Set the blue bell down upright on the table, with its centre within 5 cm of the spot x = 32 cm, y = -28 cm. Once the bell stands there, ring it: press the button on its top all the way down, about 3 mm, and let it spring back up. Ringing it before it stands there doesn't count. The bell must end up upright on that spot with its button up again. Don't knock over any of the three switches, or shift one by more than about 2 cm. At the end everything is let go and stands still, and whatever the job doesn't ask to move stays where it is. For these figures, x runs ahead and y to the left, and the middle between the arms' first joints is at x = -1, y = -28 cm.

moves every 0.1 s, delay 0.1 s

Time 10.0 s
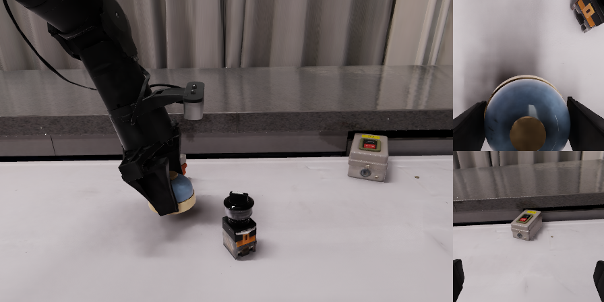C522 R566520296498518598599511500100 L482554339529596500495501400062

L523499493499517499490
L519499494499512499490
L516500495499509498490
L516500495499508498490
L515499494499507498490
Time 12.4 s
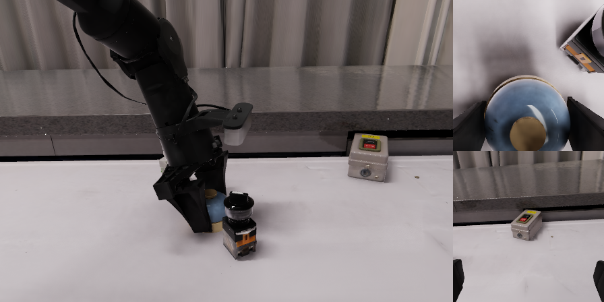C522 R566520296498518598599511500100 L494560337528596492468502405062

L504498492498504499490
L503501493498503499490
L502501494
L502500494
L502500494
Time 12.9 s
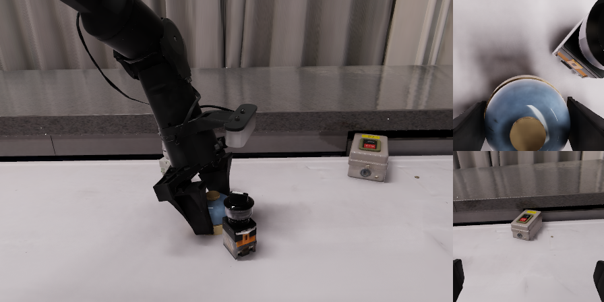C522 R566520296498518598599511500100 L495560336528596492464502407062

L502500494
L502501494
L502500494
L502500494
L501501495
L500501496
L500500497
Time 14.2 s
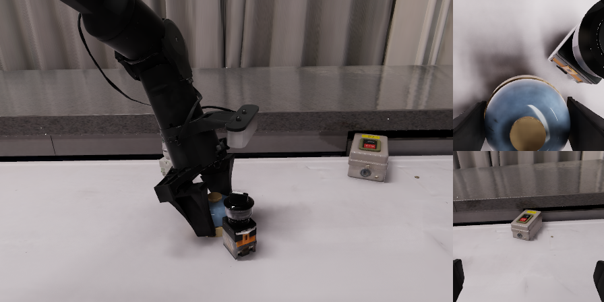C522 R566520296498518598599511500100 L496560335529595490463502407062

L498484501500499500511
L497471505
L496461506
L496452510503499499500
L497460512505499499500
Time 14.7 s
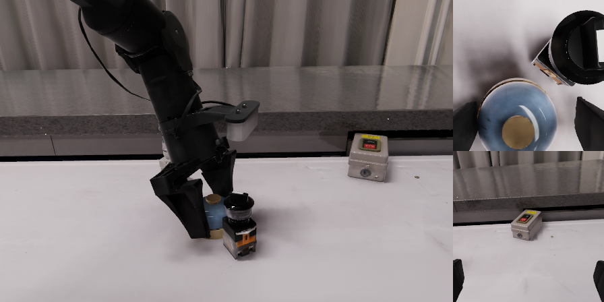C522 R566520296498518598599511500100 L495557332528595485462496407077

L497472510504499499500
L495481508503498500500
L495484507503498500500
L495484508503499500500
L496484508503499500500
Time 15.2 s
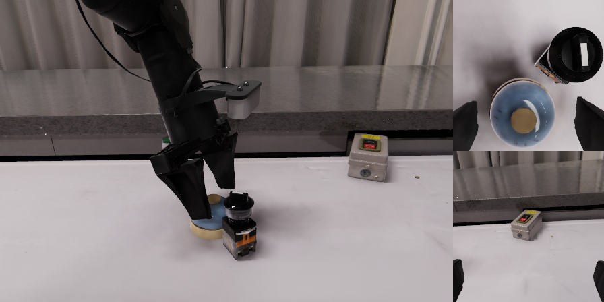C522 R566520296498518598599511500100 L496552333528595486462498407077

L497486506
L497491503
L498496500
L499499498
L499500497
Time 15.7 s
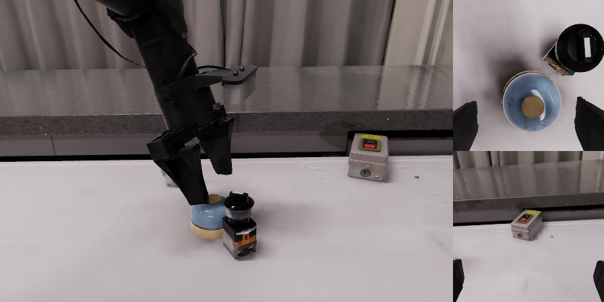C522 R566520296498518598599511500100 L495548336529595490464501407077

L499500497
L499500497
L499500497
L499500497
L499500497
L499500497
L499500497
L499500497
L499500497
L499500498
L499500498
L499500497
L499500497
L499500498
L499500497499501500460
L499501497499501500460
L499501497499501500460
L499502496498500500460
L499503495498500500470
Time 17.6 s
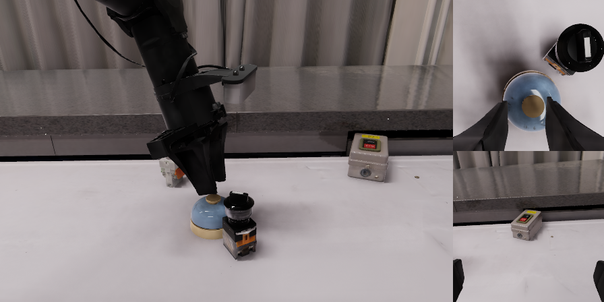C522 R566520296498518598599511500100 L495548336529595490464502407021

L499505495499500500488
L499507494
L499508494
L501510497
L502510502
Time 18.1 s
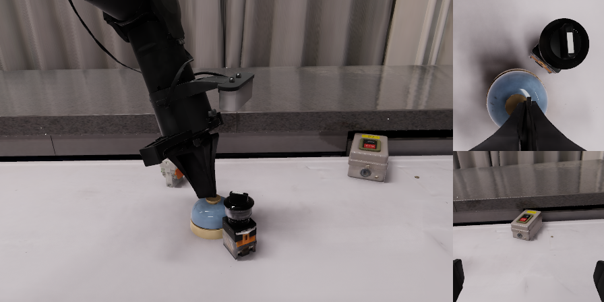C522 R566520296498518598599511500100 L493550332527595487463497407000

L504510506503499498500
L505511508504498497500
L505512509505498497500
L505512510505497497500
L507510513506497497500
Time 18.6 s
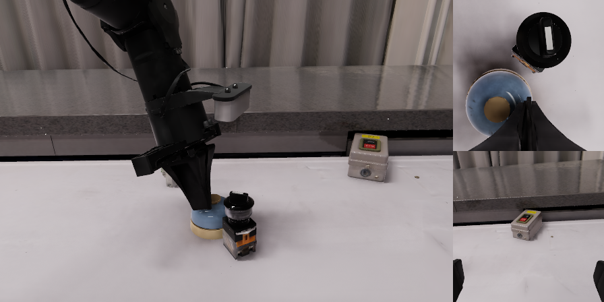C522 R566520296498518598599511500100 L492552329526595483461494408000

L508508516507496497500
L508507516507496497500
L508507516507496497500
L508507516507496497500
L507507517508496497500
L507506517508496497500
L506505517508497497500
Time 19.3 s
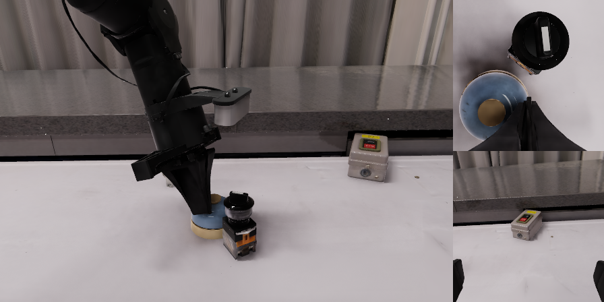C522 R566520296498518598599511500100 L492553329526595483462494408000

L504505515507497498500
L503504512505498499500
L501504508504499500500
L501503506503499500500
L500503505
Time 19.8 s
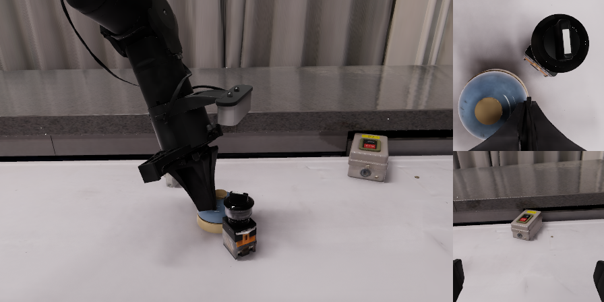C522 R566520296498518598599511500100 L493554332529595487463499407000

L500500504
L500496501
L500496501
L500496501
L500496501
L501496501
L501497500
L501497500
L501497500
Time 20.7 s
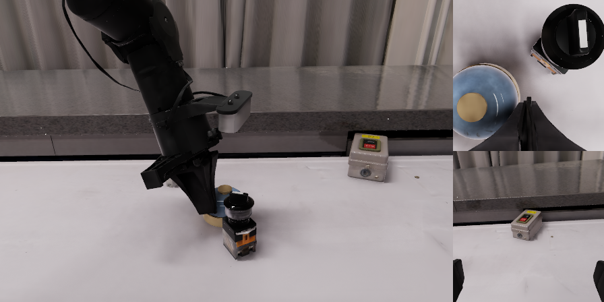C522 R566520296498518598599511500100 L493555333528595489464500407000

L501498500
hold
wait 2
L500490501501500499500
L501480501502500498500
L503476506504500497500
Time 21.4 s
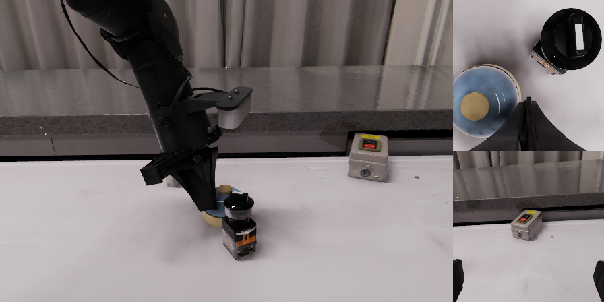C522 R566520296498518598599511500100 L493553333529595490464501407000

L505477511504500497500
L505486514503499497540
L504494513502499498540
L503500511501499499540
L502503510500498500540
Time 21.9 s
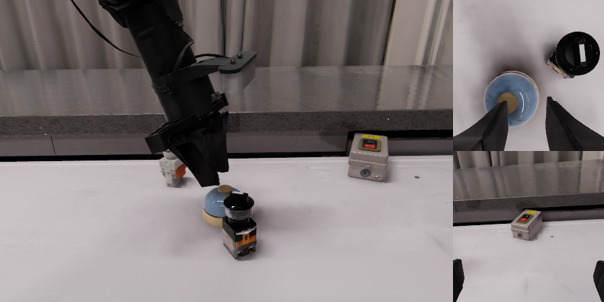C522 R566520296498518598599511500100 L496545336533594495462508408038

L501504509499498500540
L501505509499498500531
L502506510499498500515
L501506509500498500505
L500505506
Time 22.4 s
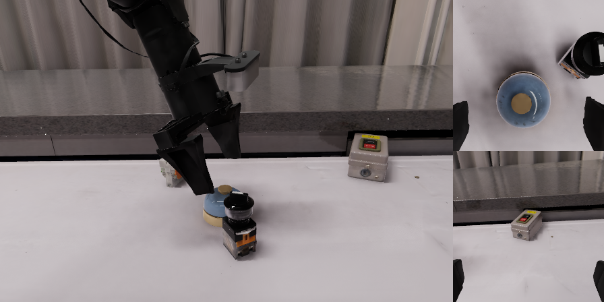C522 R566520296498518598599511500100 L497545339533594495462508408091

L499504504
L499503504
L499503504
L499504503
L499503503
L500502502
L500501502
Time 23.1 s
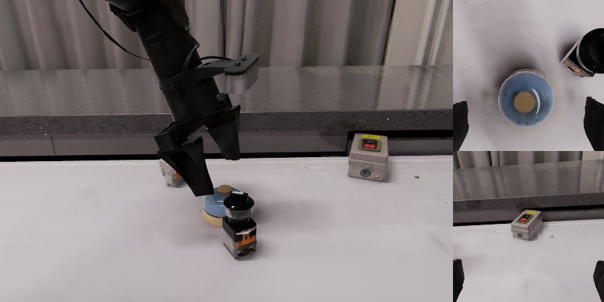C522 R566520296498518598599511500100 L497546340533594494463507408092

hold
hold
hold
hold
hold
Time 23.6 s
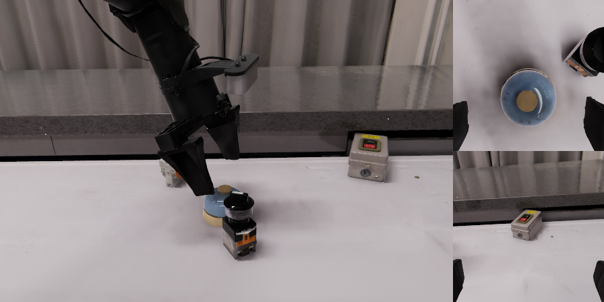C522 R566520296498518598599511500100 L497546341533594495463508407092

L502509500498500501500
L504517499497500502500
L505522500497500502500
L504521500497500502500
L504517500
L505513500499501501500
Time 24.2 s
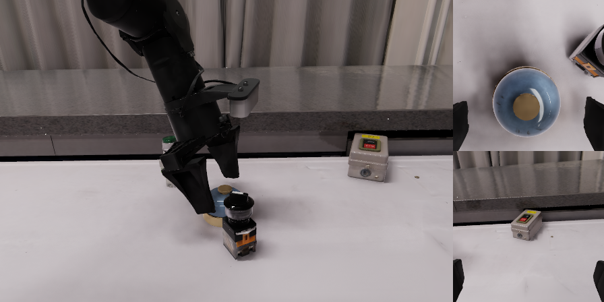C522 R566520296498518598599511500100 L497554341531595491465503406092

L505509499499502501500
L504507499
L504506498
L503505498500502501500
L503506498
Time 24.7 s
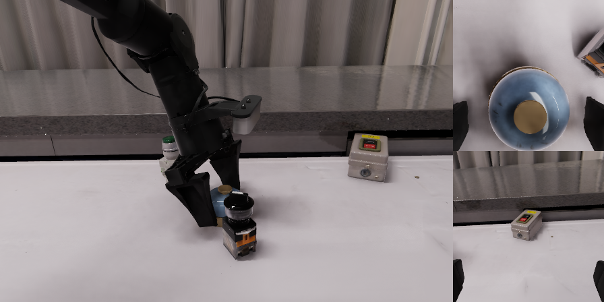C522 R566520296498518598599511500100 L497559341529595490465501406092

L503505498
L503503498
L502500498
L502499497
L502499497
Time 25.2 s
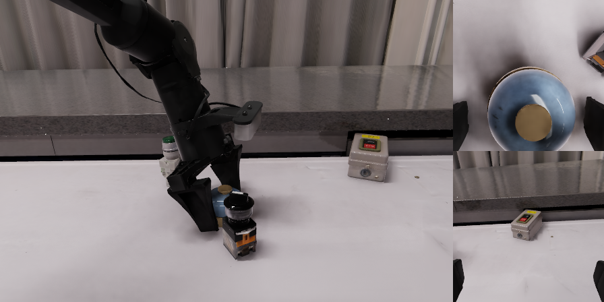C522 R566520296498518598599511500100 L498561341529595490465501406092

L502499497
L502500497
L502500498
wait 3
L499499500499500500460
L499499500499500500460
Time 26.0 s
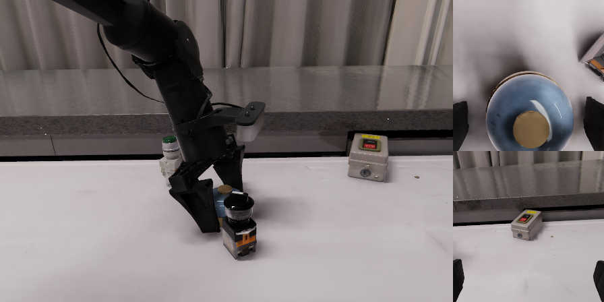C522 R566520296498518598599511500100 L498561341529595490464501407084

L499500500499500500467
L499500500499500500482
L499500500500500500482
L499500500500499500482
hold
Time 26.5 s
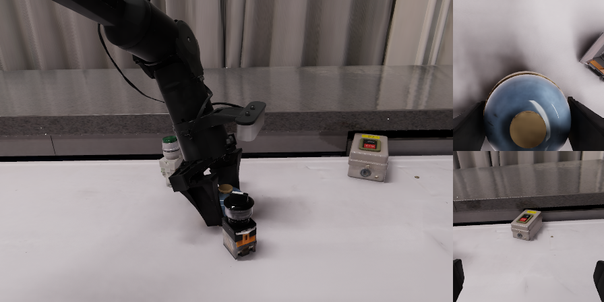C522 R566520296498518598599511500100 L499561341529595489463500407063

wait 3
L498495497
L497489494
L495490490
L495492490
L495495491
L497496493
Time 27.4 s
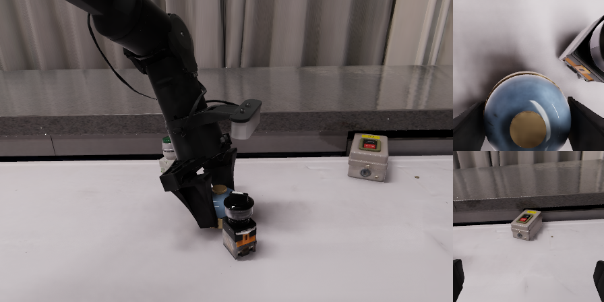C522 R566520296498518598599511500100 L496559337528595488464499407063

L499499496
L500502498
L502502499
L503502500
L503502501
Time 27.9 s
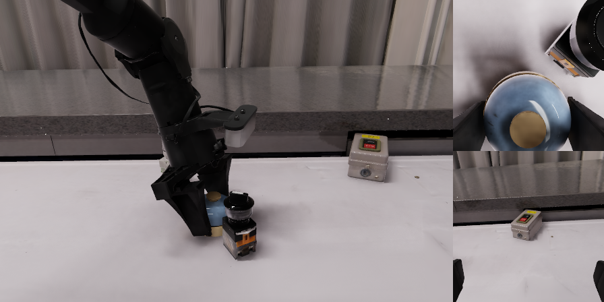C522 R566520296498518598599511500100 L494560335527596489464499407062

L504501501
L503500500
L503500500
L503500500
L503500500
L503500500
L502500500
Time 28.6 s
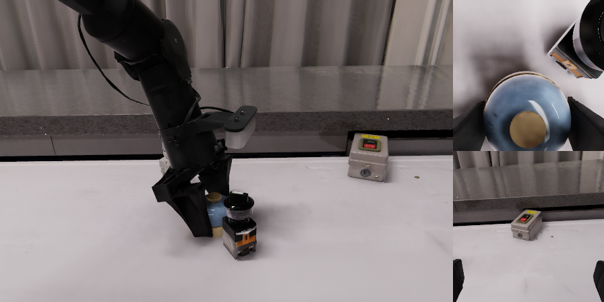C522 R566520296498518598599511500100 L495561335528595490464500407062

hold
hold
hold
hold
L500499500500500500516
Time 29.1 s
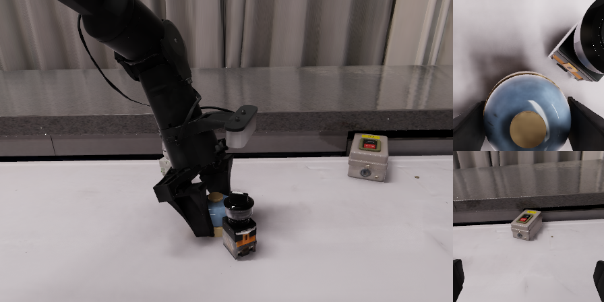C522 R566520296498518598599511500100 L495561335529595490464501407062

L500497500500500500516
L500484500500500500512
L500471500501500499500
L500461500502500499500
L499457502503500498500
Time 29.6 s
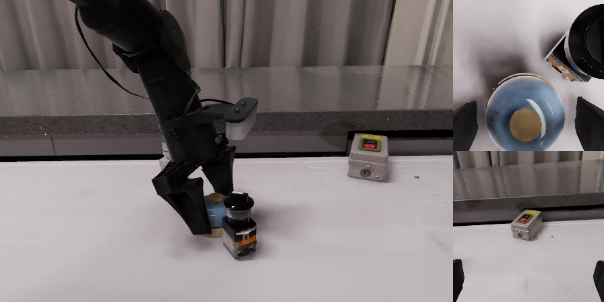C522 R566520296498518598599511500100 L496556335530595490464501407078

L498471502
L498485502
L498494502
L497496502
L498496502
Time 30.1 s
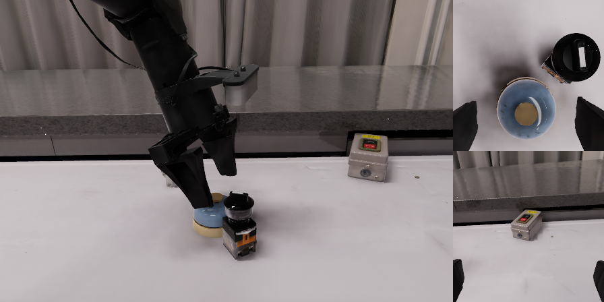C522 R566520296498518598599511500100 L496548335532594491463504407078

L498496503
L498497502
L498498502
L499499501
hold
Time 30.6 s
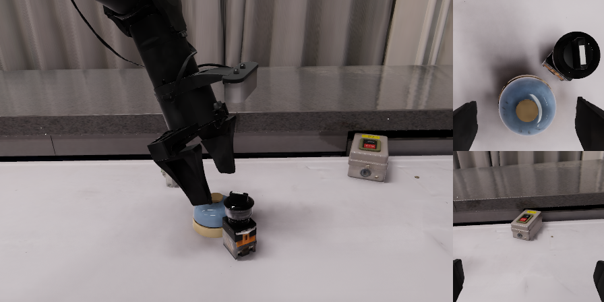C522 R566520296498518598599511500100 L496547335531595492463504407078

hold
hold
L500500500500500500460
L500501500500500500460
L500501500500500501460
L500502500500500501460
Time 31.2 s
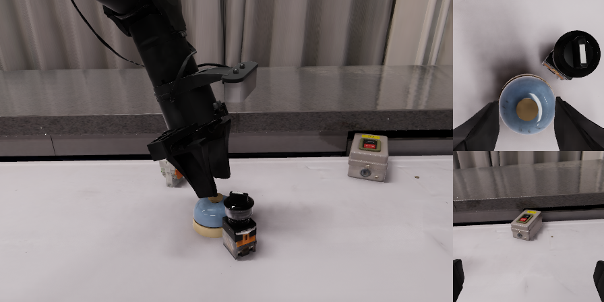C522 R566520296498518598599511500100 L496547335531595492463504407038

L501503500499500501469
L501505499499500500487
L501509499
L502513499498500501500
L501516498
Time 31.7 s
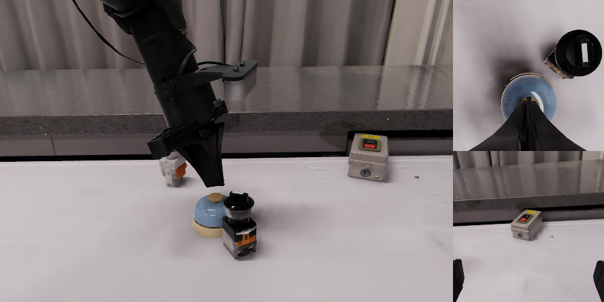C522 R566520296498518598599511500100 L496547336530595492464504407000

L501517498
L501516499
L500517497
L500517496
L500515496
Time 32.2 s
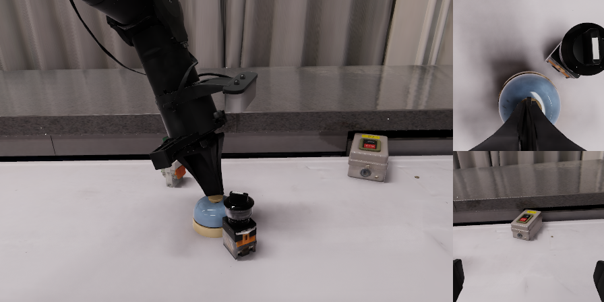C522 R566520296498518598599511500100 L495551336530595492465503407000

L500513496
L500512496
L500511496
L500511496
L500511496
